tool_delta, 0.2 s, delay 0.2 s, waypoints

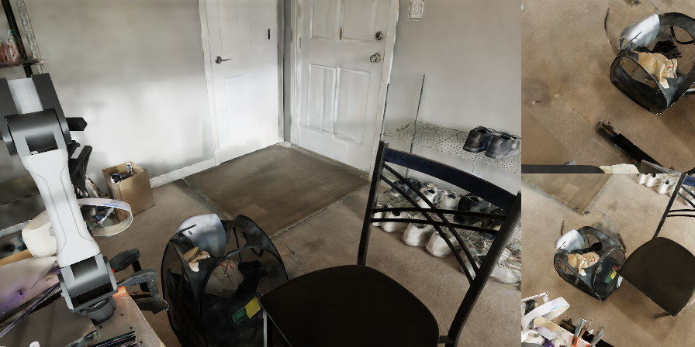R -522 417 799, 13 89 45, 98 -4 -21, 72. Camera 564, -2 44 90, 100 4 0

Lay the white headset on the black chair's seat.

R426518387500511505502
